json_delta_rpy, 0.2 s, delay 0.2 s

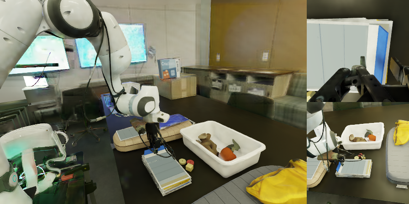R 537 204 67, -2 -2 -100, -2 100 -2, 45. Camera 299 -452 546, 34 89 -29, 92 -38 -7

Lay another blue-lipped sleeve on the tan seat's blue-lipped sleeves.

{"arm": {"grip": 0.52}}
